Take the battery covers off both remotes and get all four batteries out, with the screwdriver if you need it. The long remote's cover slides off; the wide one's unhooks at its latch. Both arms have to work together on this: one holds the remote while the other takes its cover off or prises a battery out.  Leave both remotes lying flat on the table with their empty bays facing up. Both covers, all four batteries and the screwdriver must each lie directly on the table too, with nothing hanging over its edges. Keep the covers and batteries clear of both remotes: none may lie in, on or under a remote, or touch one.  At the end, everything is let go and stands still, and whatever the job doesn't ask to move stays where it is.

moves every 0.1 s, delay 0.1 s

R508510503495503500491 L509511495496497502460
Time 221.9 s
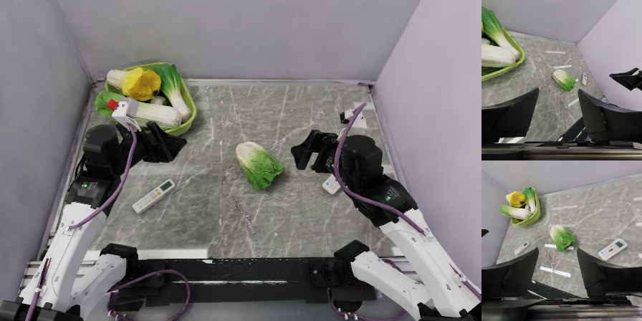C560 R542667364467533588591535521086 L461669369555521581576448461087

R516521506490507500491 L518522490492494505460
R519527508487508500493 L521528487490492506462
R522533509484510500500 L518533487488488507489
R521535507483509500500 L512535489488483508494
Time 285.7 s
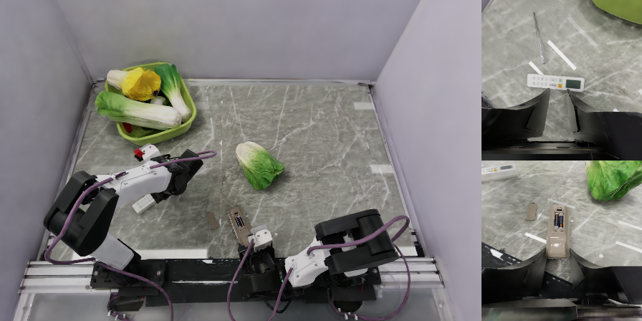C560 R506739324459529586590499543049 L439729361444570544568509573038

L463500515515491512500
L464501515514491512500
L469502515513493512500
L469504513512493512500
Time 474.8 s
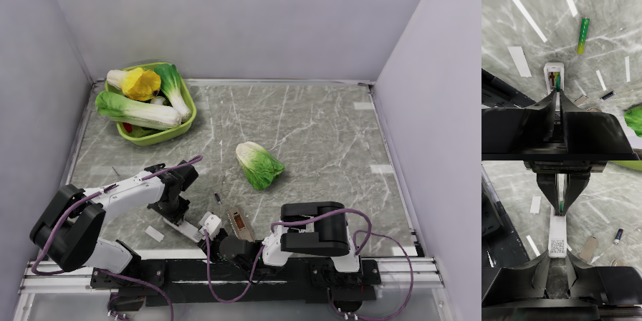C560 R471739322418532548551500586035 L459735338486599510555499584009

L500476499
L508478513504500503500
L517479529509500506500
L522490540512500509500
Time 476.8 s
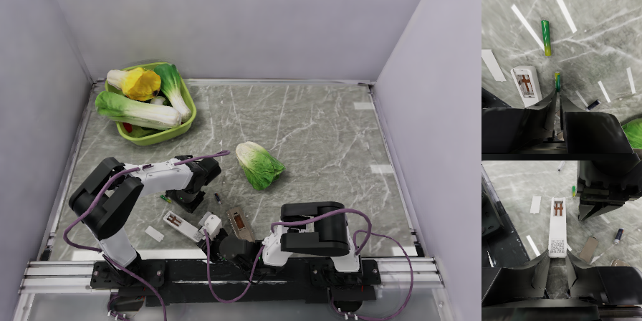C560 R471739322418532548551500586035 L466740349472595516556503583009

L501499508505499500500
L501499508505499500500
L501499507505499500500
L501499506504499500500
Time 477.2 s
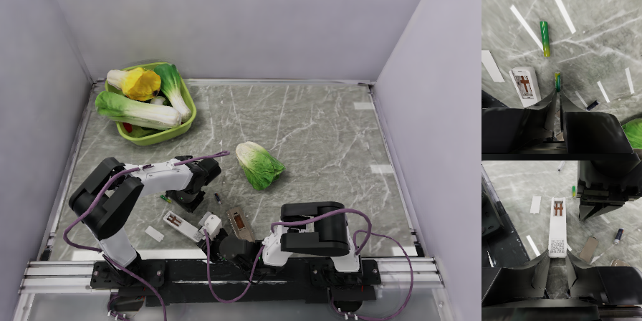C560 R471739322418532548551500586035 L466740349472594517556502583009

L501499505503499500500
L500499504
L500499503
L500499503
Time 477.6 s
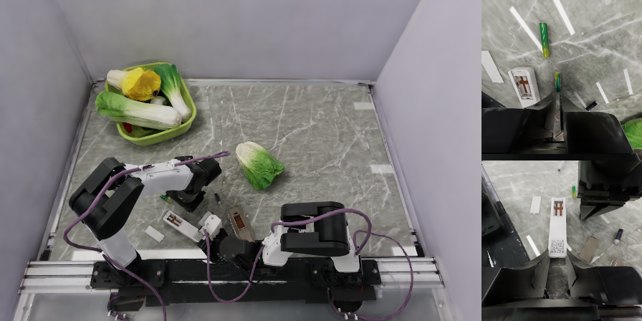C560 R471739322418532548551500586035 L466740350471594518555501583009

L501499502
hold
hold
hold
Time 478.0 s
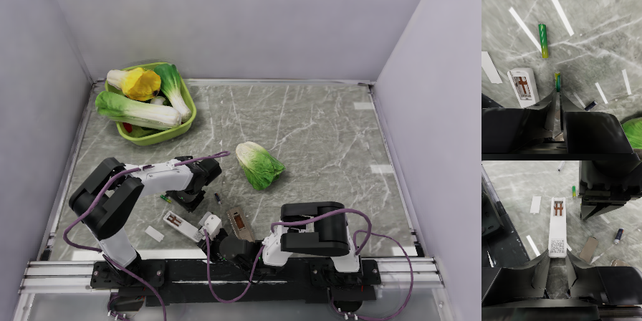C560 R471739322418532548551500586035 L466740351471594519555500583009

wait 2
R500500500500500500528 L500499500500500500513
R500499500500500500528 L500499499500500500513
R500499500500500500524 L500499499500500500511
L499499498
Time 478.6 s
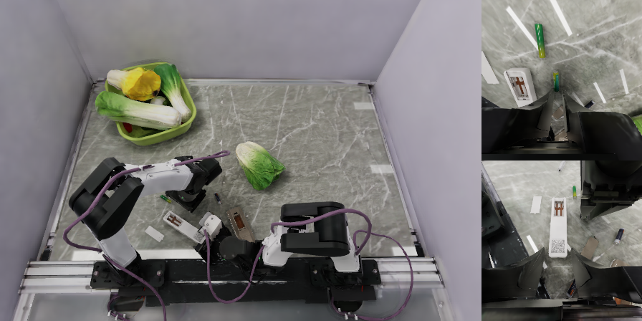C560 R471739322418532548551500586060 L467740351472594521555498584021

L498499497
L498499497
L498499497
R500497500 L498498497
R500495500 L498498498
R500493500 L499498498
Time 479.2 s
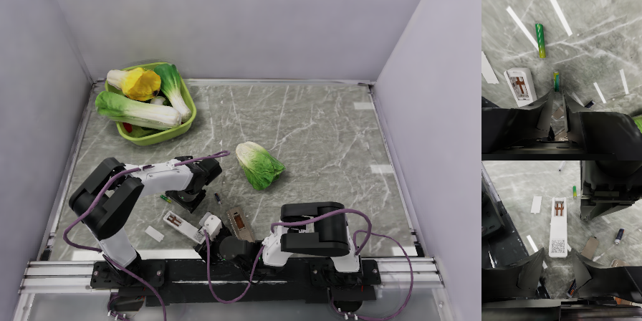C560 R471739322418532548551500586061 L466740351472594520555498584021

R500491500 L500497499
R499489500 L501496500
R499487500 L501496501
R498483501 L502494502
